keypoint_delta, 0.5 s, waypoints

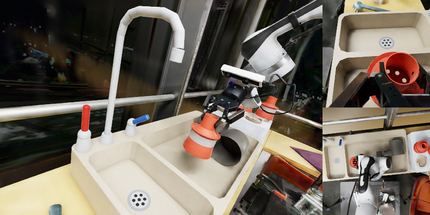R 209 181 474, -58 62 -53, -69 -3 73, 46. Camera 428, 8 34 94, 97 -23 0

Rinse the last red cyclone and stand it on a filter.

R406498425465468509520472449
